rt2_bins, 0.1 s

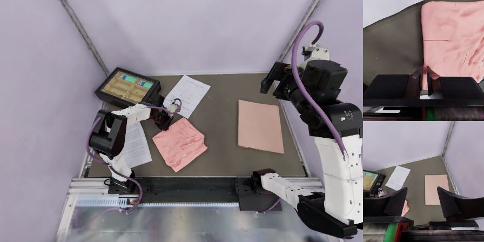R 279 -295 413, 92 -11 -37, -17 -97 -14, 85. L 314 138 21, 16 -42 -90, -79 -60 14, 9. Camera -111 16 847, 49 4 -87, 0 -100 -4

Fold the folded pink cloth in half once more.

0 128 128 128 128 128 128 0 125 129 143 136 121 128 255
